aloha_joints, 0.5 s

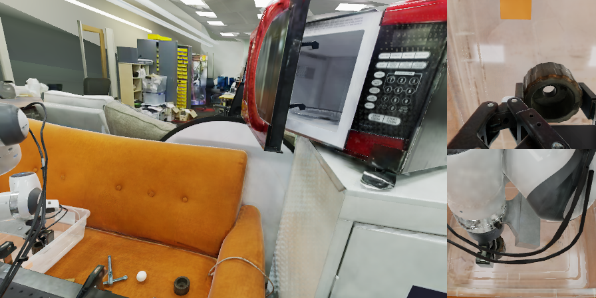R joints 43 87 -1 -72 3 159 38, 457 412 27, 0 0 -100, -2 100 0, 60. Camera -123 -446 790, 93 17 -33, 20 -98 8
[0.750, 1.520, -0.013, -1.264, 0.045, 2.784, 0.667, 0.69]

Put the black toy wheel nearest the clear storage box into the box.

[0.750, 1.504, -0.012, -1.282, 0.045, 2.786, 0.667, 1.00]
